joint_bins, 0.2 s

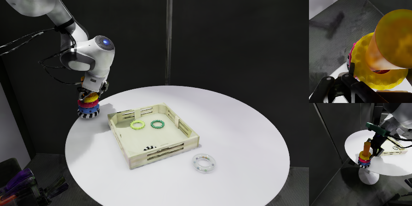R joints 21 31 6 -115 59 146 66, 546 343 92, 0 56 -83, 100 0 0, 79. Camera 183 -484 522, 60 64 -47, 73 -68 0

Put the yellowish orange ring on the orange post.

127 128 128 128 129 128 126 188
